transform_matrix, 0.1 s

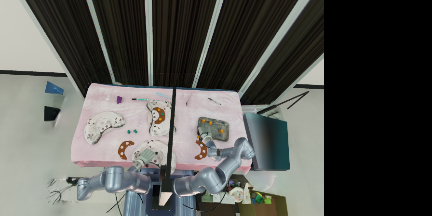R 395 -274 64, -5 38 -92, 99 14 0, 17, tips -18 97 114, -36 116 137, -40 79 98, -50 82 79, -68 78 74. L 206 77 40, -3 -27 -96, 81 -57 14, 97, tips -8 65 138, 4 153 140, 15 78 86, 28 81 72, 46 79 68. Camera -146 24 1382, 51 0 -86, 4 -100 3
right matrix: -0.131 0.990 -0.053 0.395 0.912 0.141 0.384 -0.274 0.388 0.002 -0.922 0.064; gripper: 0.017; thumb: -0.018 0.097 0.114; index: -0.036 0.116 0.137; middle: -0.040 0.079 0.098; ring: -0.050 0.082 0.079; little: -0.068 0.078 0.074
left matrix: 0.586 0.809 -0.028 0.206 0.776 -0.571 -0.267 0.077 -0.232 0.135 -0.963 0.040; gripper: 0.097; thumb: -0.008 0.065 0.138; index: 0.004 0.153 0.140; middle: 0.015 0.078 0.086; ring: 0.028 0.081 0.072; little: 0.046 0.079 0.068

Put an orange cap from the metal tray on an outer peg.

right matrix: -0.247 0.964 -0.103 0.382 0.888 0.267 0.375 -0.243 0.388 0.001 -0.921 0.066; gripper: 0.009
left matrix: 0.585 0.811 -0.029 0.206 0.776 -0.570 -0.269 0.077 -0.235 0.135 -0.963 0.042; gripper: 0.103; thumb: -0.008 0.065 0.137
